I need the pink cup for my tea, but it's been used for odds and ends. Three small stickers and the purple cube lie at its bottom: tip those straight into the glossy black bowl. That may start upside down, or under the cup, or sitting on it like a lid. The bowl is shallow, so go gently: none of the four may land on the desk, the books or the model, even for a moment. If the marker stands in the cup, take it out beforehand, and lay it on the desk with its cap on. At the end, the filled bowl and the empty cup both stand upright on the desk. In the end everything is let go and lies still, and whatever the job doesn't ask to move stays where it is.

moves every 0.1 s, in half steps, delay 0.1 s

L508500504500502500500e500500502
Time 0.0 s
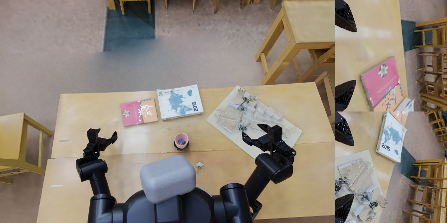C566 R606786352466559573590499543092e578779248 L409822362516559579598498482092e434781236

L533500514504510496500e500500504
L569498527508520492500e500500510
L601498533511530488500e499500514
L628492536515538487500e499500518
L649490531517542485500e499500522
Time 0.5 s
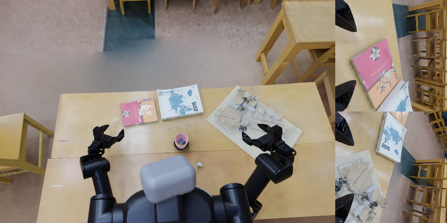C566 R606786352466559573590499543092e578779248 L425821368533551579594493465092e434782238

L667486522519548483500e499500524
L678480506521552481500e499500526
L677478488523552479500e499500528
L670476470523552479500e499500528
L658478453521552479500e499498530
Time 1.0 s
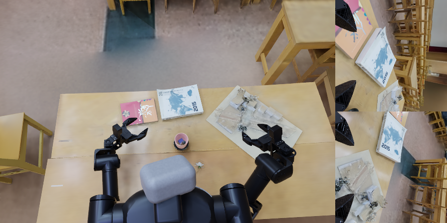C566 R606786352466559573590499543092e578779248 L468814370572527564568490427092e434782244

L641476440521550481500e499498530
L621480430521546483500e499498528
L602486425521542483500e497498526
L582492422521538485500e497496524
L564498425519532489500e497496522
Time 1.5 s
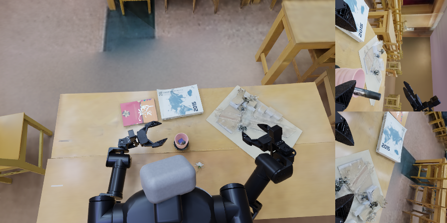C566 R606786352466559573590499543092e578779248 L500807353595501531531500405092e434781251

L547500430516528491500e499498518
L533504437512524495500e499498516
L522506451510518496500e497498512
L514504463508512496500e498498510
L507504478504508498500e498498506
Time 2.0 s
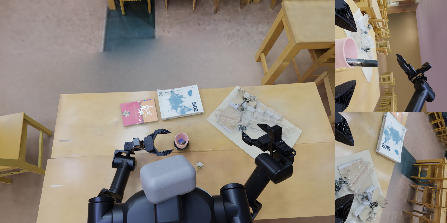C566 R606786352466559573590499543092e578779248 L510806338599492510511511401092e433780255

L502504490e500500504
hold
hold
hold
hold
L520506499501500512460
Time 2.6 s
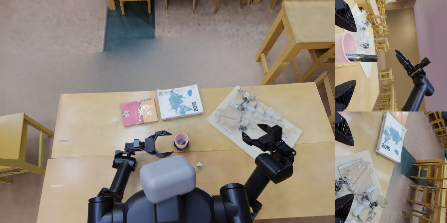C566 R606786352466559573590499543092e578779248 L511807336599491508509512401092e433780255

L538510498501500524460
L546502496501500520460
L544502496501500512464e480496503
L540506498500502504480e485494515
L536508496500504502489
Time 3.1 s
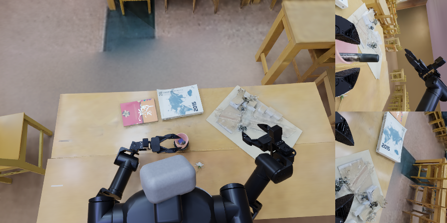C566 R606786352466559573590499543092e578779248 L520809336600504509508514401043e431780253

L522504499500500500471
L510500498500500500473
L502500500500500500480
L502500500500500500492
L502500500500500500492
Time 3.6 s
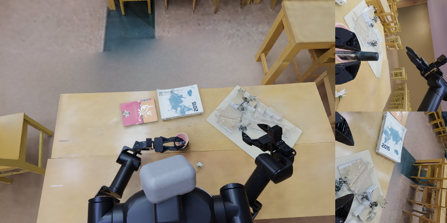C566 R606786352466559573590499543092e578779248 L523810336600505508507514401019e430780255

L502500500500500500492
L502456500
L502410500
L500382500e447490486
L498384500e450486496
L498434494
L500472496
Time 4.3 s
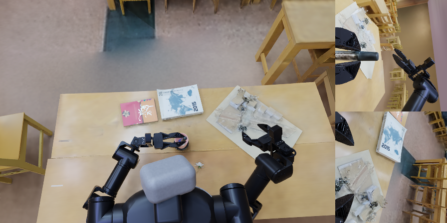C566 R606786352466559573590499543092e578779248 L524789336600505508507513401019e423778253

hold
hold
hold
L481506511499500516490
L465512522498500534490
L457504528500500540490
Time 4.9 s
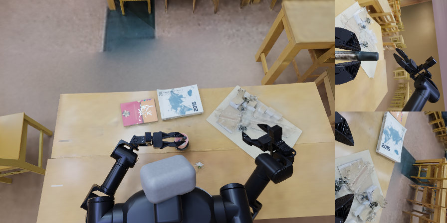C566 R606786352466559573590499543092e578779248 L521790337599513507506512401019e420777254

L459500526500502538490
L461506524500504538490
L461508524500504538490
L461514524500502540490
L463520524500502540490
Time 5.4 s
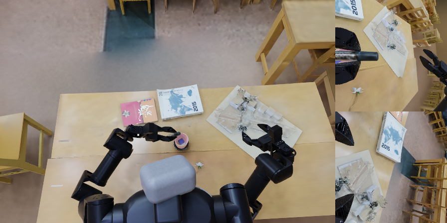C566 R606786352466559573590499543092e578779248 L510794344588547506501511401019e411770266

L465530522500504538490
L465538522498504538490
L465550520496502540490
L465554520498502540490
L469560519498502536490
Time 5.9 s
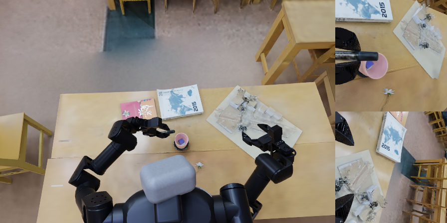C566 R606786352466559573590499543092e578779248 L500804350566575504496509401019e409762279

L473562517496502534490
L473564515496502534490
L475562515497502532490
L475564513497502532490
L473566515496502534490
